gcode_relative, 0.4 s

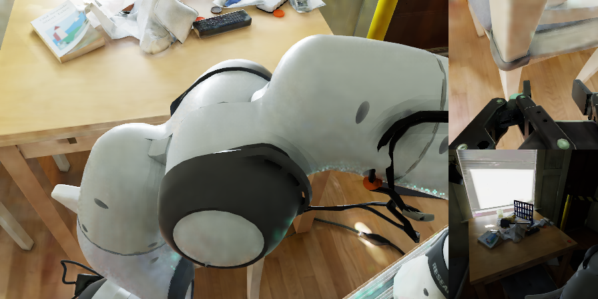R 362 376 -241, 49 -44 -75, -60 -79 7, 50. Camera 8 388 651, 53 -34 -77, -54 -84 0

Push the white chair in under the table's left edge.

G91 G1 X-2.2 Y-62.5 Z-45.0 A-3.9 B-2.2 C5.1 S50.3
